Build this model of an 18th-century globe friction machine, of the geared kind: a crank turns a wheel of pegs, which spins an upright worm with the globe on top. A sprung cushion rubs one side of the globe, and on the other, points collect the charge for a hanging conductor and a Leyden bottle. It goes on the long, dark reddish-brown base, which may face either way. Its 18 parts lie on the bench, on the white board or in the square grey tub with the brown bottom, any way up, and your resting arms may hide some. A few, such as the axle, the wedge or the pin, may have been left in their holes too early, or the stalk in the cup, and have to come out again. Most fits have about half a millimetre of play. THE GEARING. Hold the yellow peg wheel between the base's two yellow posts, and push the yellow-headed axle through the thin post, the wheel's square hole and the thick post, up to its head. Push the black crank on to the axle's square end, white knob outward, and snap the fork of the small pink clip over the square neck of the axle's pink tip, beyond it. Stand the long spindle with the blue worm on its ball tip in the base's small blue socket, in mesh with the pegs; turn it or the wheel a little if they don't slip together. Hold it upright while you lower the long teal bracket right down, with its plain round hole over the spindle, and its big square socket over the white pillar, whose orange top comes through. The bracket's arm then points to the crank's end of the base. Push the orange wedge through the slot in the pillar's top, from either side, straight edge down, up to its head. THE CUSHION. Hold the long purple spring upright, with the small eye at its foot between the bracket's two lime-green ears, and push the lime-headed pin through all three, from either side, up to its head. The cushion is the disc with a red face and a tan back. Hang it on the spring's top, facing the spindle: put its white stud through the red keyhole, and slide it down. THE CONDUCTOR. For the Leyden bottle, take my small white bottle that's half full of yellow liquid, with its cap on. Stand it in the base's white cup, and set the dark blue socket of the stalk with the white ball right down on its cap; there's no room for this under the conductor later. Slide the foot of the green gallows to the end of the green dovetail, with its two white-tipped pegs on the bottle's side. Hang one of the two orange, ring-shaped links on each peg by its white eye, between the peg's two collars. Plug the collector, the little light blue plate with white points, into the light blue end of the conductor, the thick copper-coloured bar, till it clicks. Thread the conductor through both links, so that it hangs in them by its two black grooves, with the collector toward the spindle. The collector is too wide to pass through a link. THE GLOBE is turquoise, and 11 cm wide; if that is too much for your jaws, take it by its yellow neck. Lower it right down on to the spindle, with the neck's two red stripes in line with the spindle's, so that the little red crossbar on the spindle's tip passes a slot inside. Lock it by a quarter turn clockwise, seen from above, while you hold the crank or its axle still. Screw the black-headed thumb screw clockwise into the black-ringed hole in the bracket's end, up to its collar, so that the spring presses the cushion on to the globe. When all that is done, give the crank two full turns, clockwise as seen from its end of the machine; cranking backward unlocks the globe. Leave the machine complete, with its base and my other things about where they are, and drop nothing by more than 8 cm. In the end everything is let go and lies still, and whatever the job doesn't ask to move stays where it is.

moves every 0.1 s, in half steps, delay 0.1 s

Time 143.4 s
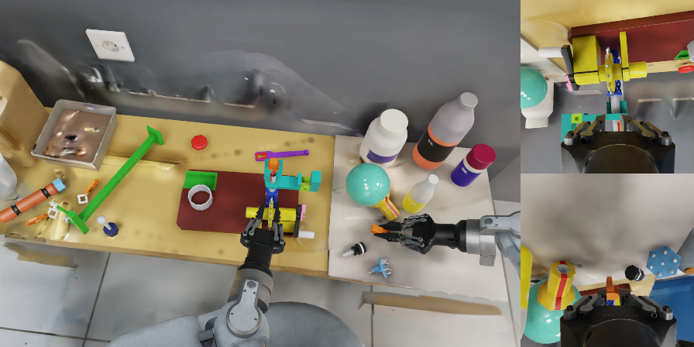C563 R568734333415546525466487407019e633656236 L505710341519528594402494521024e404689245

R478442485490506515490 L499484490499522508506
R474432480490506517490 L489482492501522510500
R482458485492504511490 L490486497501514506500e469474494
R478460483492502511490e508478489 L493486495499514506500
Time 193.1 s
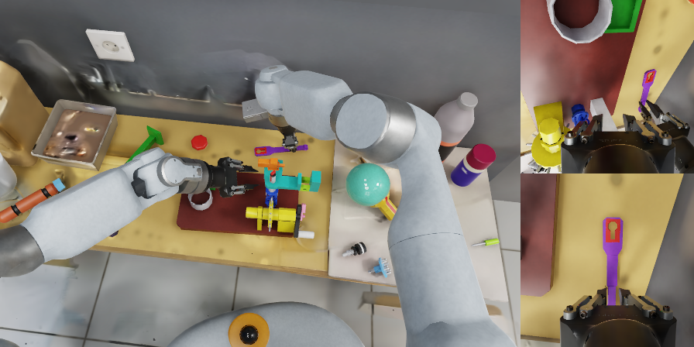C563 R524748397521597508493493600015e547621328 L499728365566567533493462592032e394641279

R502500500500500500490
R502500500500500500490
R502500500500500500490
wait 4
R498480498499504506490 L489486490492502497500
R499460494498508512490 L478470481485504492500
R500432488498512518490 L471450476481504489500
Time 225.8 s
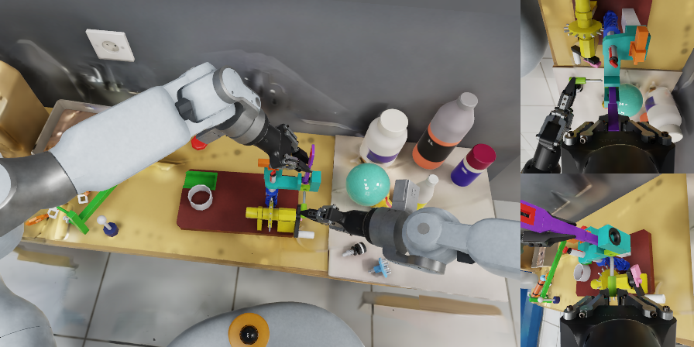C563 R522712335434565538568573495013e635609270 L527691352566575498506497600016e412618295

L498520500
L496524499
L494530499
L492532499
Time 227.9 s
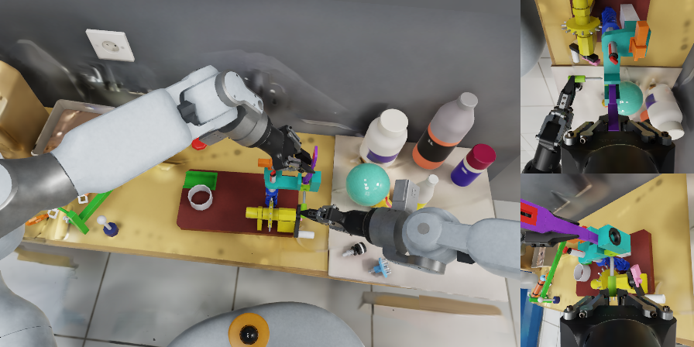C563 R522712335434565538568573495013e635609270 L529691352566575499507494600016e412618295

L491500495506498503490
L495494493506500501490
L499494496
L498496500
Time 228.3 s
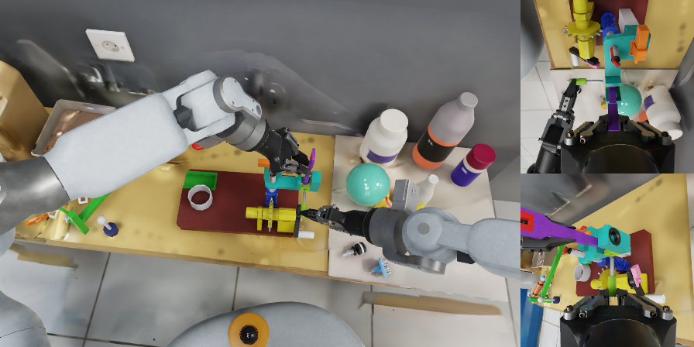C563 R522712335434565538568573495013e635609270 L527690351565576502507491599016e410617294

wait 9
L502500502
L501502504
L501504504
L502508500
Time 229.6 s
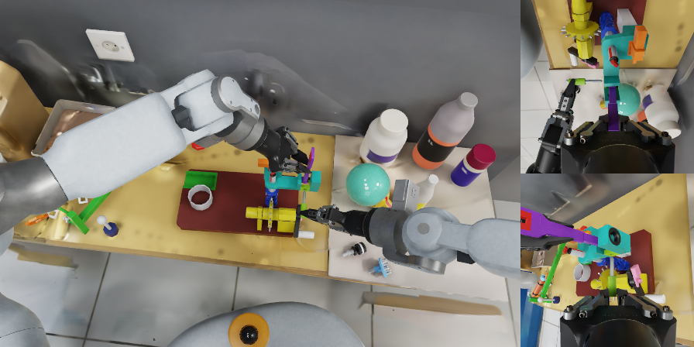C563 R522712335434565538568573495013e635609270 L527690352566575503507491599016e410617294

L503510496
L501508496
L501508494
L501508494
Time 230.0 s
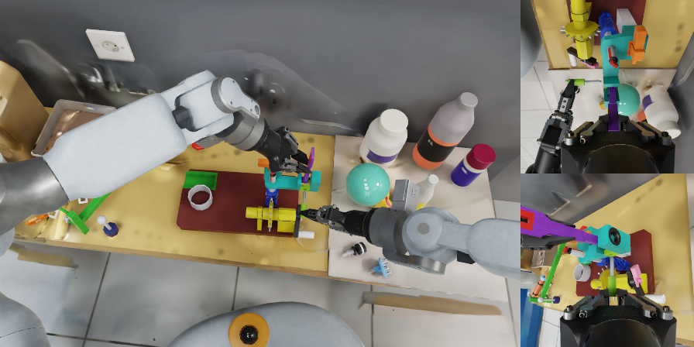C563 R522712335434565538568573495013e635609270 L527690352566575503507490599016e410617294

L499508494
L499508496
L498510500496500501490
L497510504494500501490
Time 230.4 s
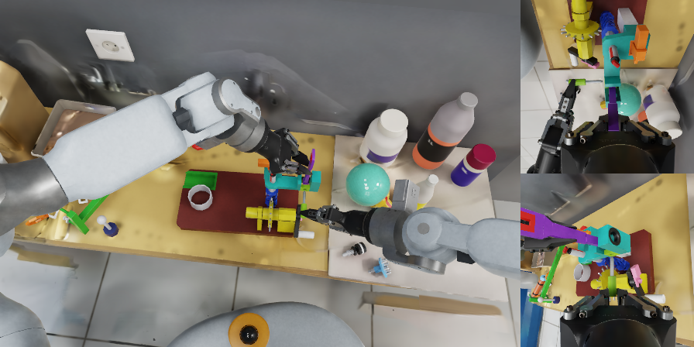C563 R522712335434565538568573495013e635609270 L527691351566575502507491599016e410618294

L499508504
L502506500
L500506498
L500504498
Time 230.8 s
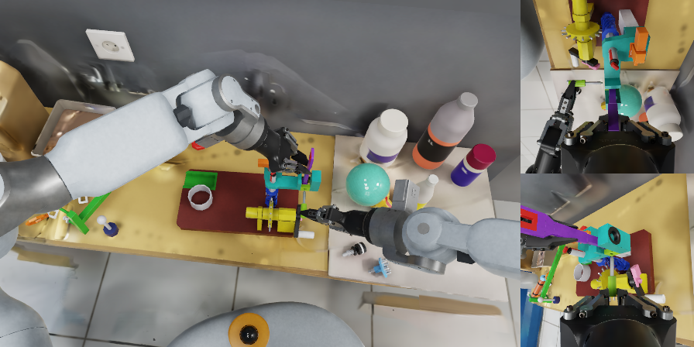C563 R522712335434565538568573495013e635609270 L527692352566575501507493599016e411618294

L500504500
hold
hold
hold
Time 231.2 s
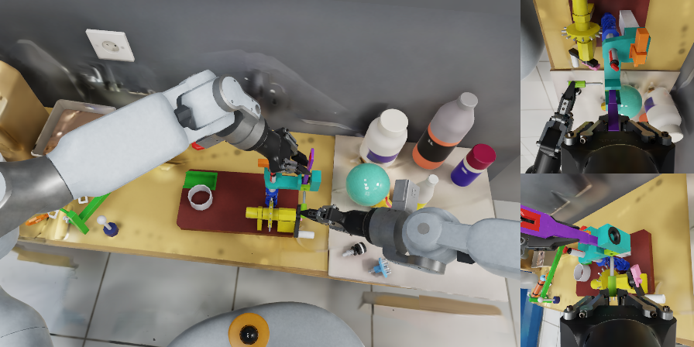C563 R522712335434565538568573495013e635609270 L527692352565576501507493600016e411618295

hold
L502502502496498499490
L503502505494498499490
L501506504
L499508504496498501490
L499510504
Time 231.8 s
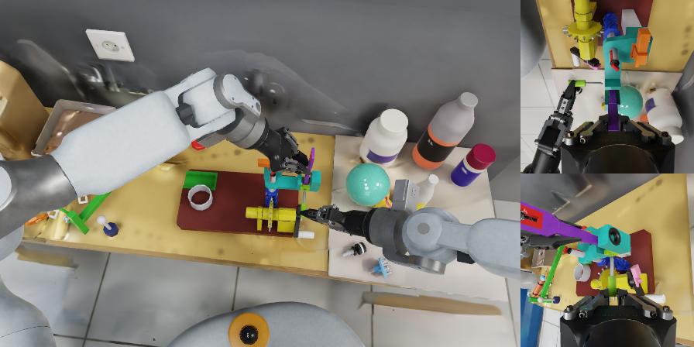C563 R522712335434565538568573495013e635609270 L527693352566575499506496600016e412619295

L499510504
L498506502
hold
hold
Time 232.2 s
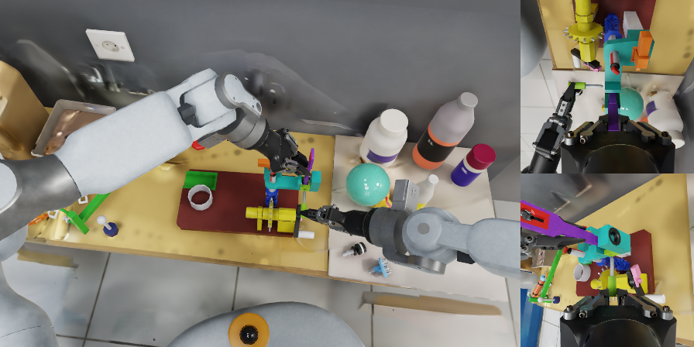C563 R522712335434565538568573495013e635609270 L527694352565576498505498600016e413619296

hold
L500502502502502500490
R502500500498500502490 L498502502
R501500504 L498502500
R502498512
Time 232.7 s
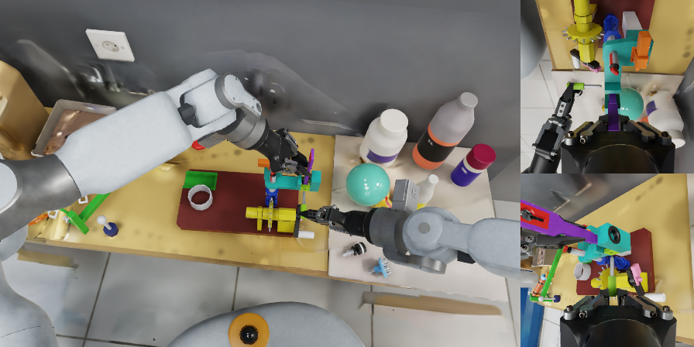C563 R522712334433565537568573495013e635609270 L527695352565576498506497600016e413619296

R500500512
R501500510
R501502506
hold
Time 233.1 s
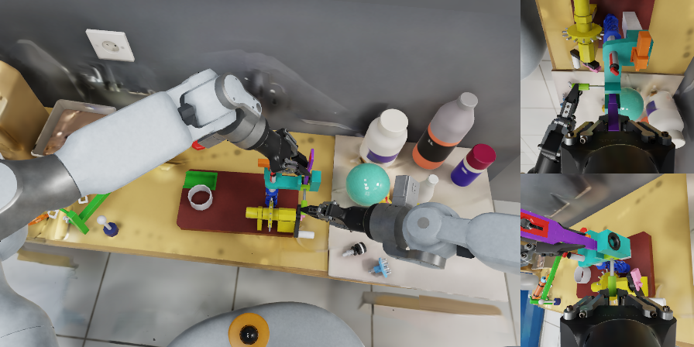C563 R522712337433565537568573494013e634608271 L527695352565576498506497600016e413619296

hold
hold
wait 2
R501500504
R501500508
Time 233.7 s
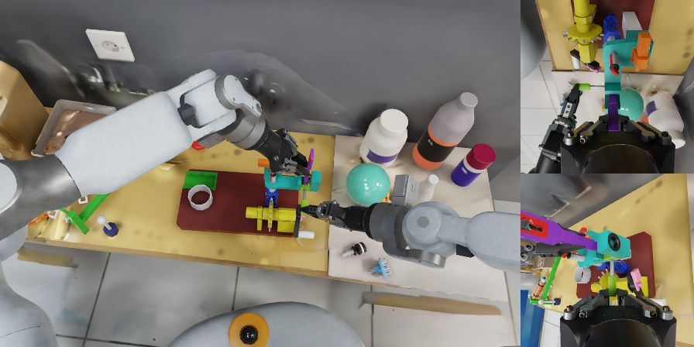C563 R522712337433565537568573494013e634608272 L527695352565576498506497600016e413619296

R502500512
R501500510
R501500510
R501500510
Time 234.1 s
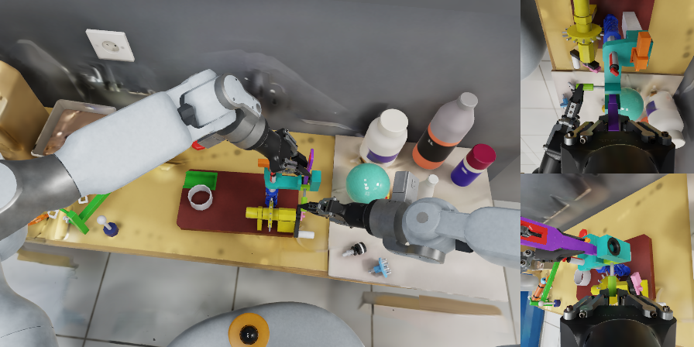C563 R522712339433565537568573494013e633607274 L527695352565576498506497600016e413619295

R502500512
R502498514
R504498517
R504498515e503508496
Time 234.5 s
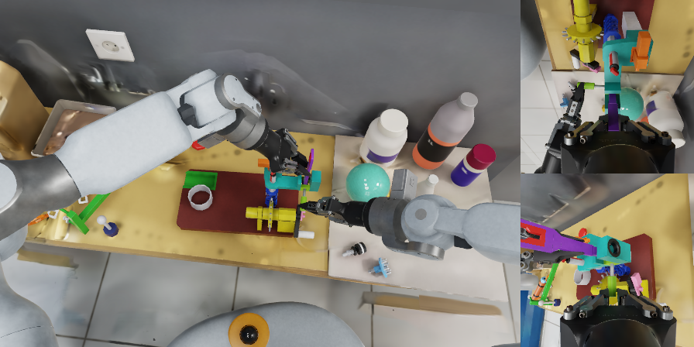C563 R522712339433565536568573494013e632606275 L527695352565576498506497600016e413619295

R505498511e505508495
R503496508
R503498508
R503498508
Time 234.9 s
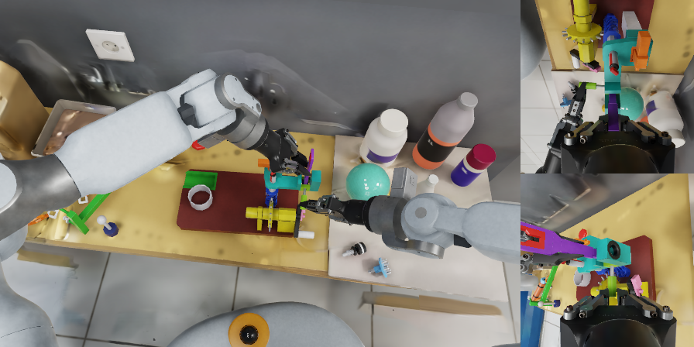C563 R522712340433565536568573494013e632607275 L527695352565576498506497600016e413619295

R503498506
R503498506
R503498506
R503498506
R501498504
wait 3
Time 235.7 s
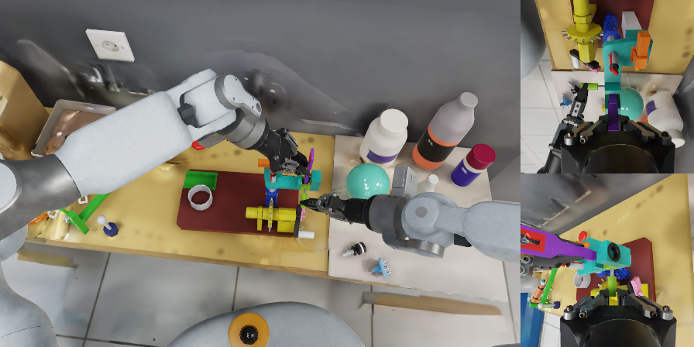C563 R522712341433565537568573494013e633607275 L527695352565576498506497600016e413619296

hold
L504502501499502506490
L506502501498500512490
L510502501500500514490
L508504499500500514490
L506502501501500508514
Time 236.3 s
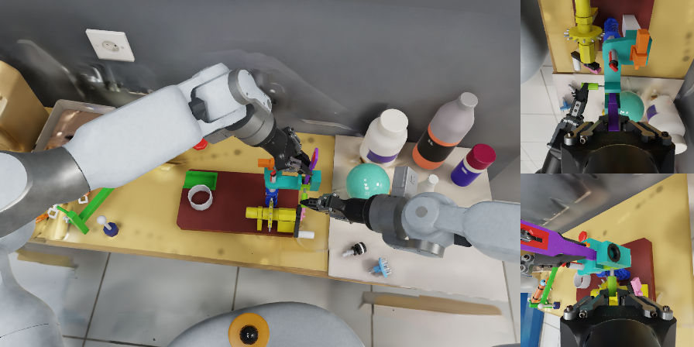C563 R522712341433565537568573494013e633607275 L528695353559580498506498600016e417617297

L502502500502500502513
L500502500500500500511
R499502496 L504494501
R499502496 L506494501
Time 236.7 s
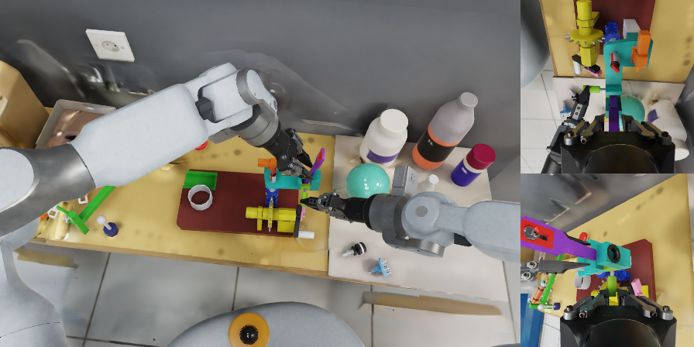C563 R522712341433564537568573495013e633607275 L528696352557582498506498600027e418616298

R501502496 L506494503
R501502496 L504494501
R500502500496496501490 L498488500
R502502502494494501490 L492480501
R501500504 L492484501
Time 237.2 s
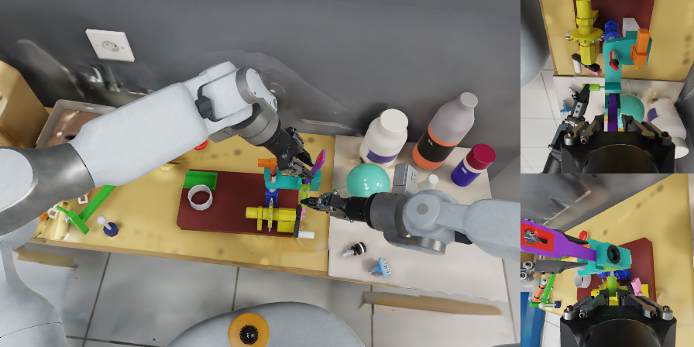C563 R522712341432565535567574494013e632607275 L528695353557582498506498600028e418615298

R501500504498496500490 L492488501
R501500504498496500490 L492488499
R501500504498496500490e500504502 L490486501
Re502508498 L494490499
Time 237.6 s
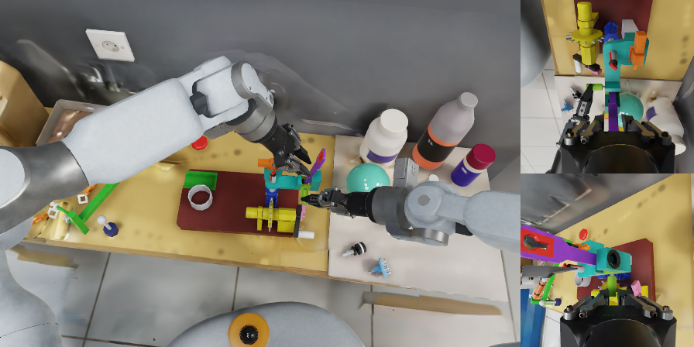C563 R523712343431565532568573495013e632606276 L527692353557582498506498600028e417614297

R500500502 L496496499
R499502504
R499502504
R499502506 Le502488500
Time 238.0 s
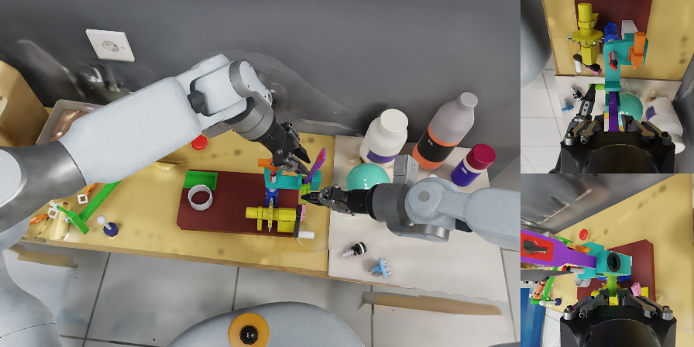C563 R523712344431565532568574495013e632606277 L526691353557582498506498600028e417613297

R501500508 Le502488500
R501500508 L496502501
R501500508
R503500508e503508496
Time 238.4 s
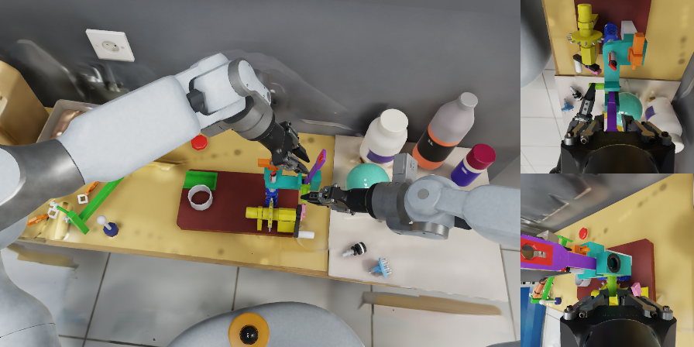C563 R522712344431565531567574495013e631606278 L526691353558582498506498600028e417612297

R503498508e505510495
R503498508
R503498508
R503498508
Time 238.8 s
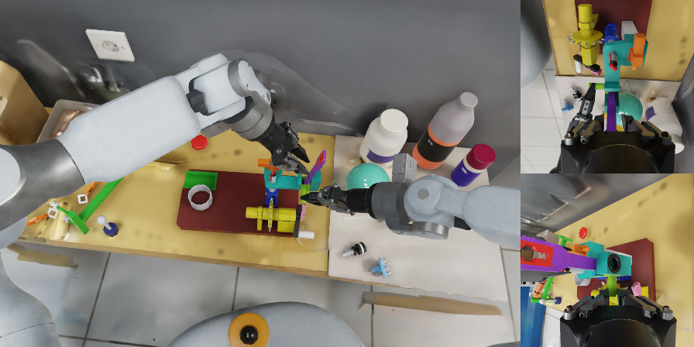C563 R522712344431565530567574495013e631607277 L526691353558582498506498600028e417612297

R503498508
R503498508
R503498508
R503498508
R503498508
R503498508
R503498508
R501498504500500500490
R500500498
R500500500500500500514
R500500500500502500513
R500500498500500500511
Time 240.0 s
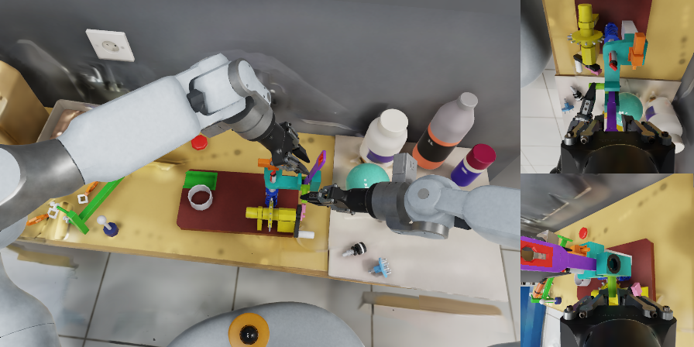C563 R523712344431565531568574495018e632607277 L526691353558582498506498600028e417612297

R497500494
R497500494
R497500494
R497500495
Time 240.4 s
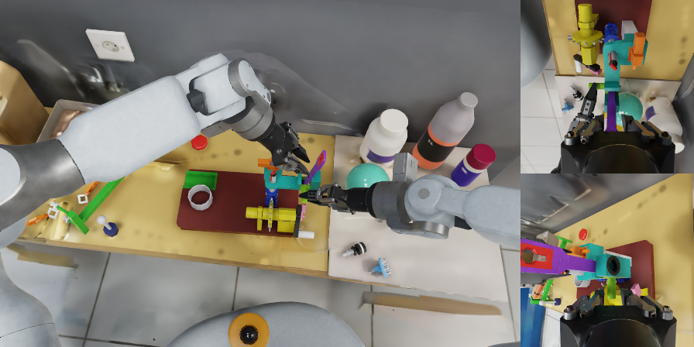C563 R523712344431565531568574495025e632607276 L526691353558582498506498600028e416611296

R505494493 L483490504500496500500
R512488489 L466480509500490500500
R517482492 L444486523502482498500
R517478492e530554429 L436494527503476496500
R513480496e525552439 L447502519500480498500
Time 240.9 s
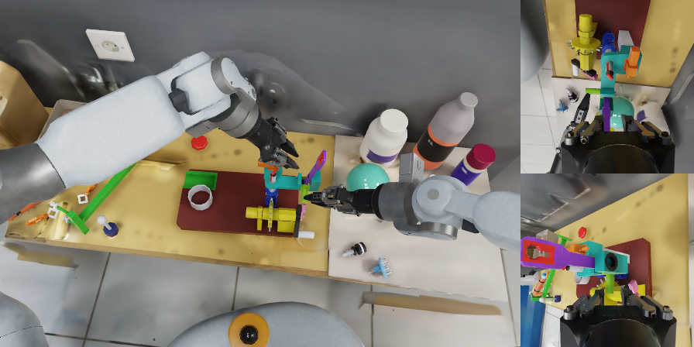C563 R526710342431566530568573495025e635611270 L518689356558581504497497600028e411610293

R502484502 L451510519498484498533e470494480
R498492502 L448518523501480496533e470494480
R500496500 L429526535502476500523
L455518516498486500507
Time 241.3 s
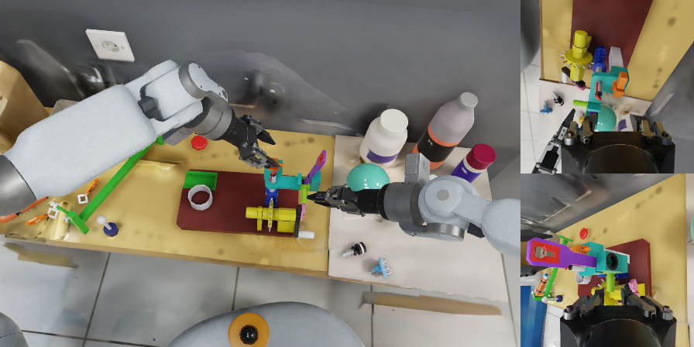C563 R527708341431565530567574495025e638617263 L507691361558580513482497598057e403611289

L461522517498486498500
L448530527500480498500
L435536531500476498500e472510480
L461524517498486498500e487496490
